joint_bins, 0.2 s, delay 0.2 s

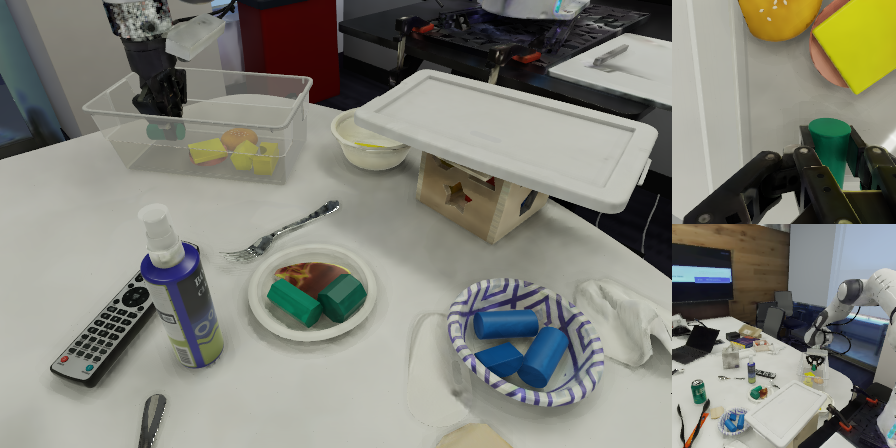R joints -28 62 2 -89 -5 148 29, 594 -290 40, -3 2 -100, 80 60 -1, 27. Camera 844 420 405, -51 -57 -65, -74 67 0

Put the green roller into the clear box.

128 129 128 129 128 128 128 0
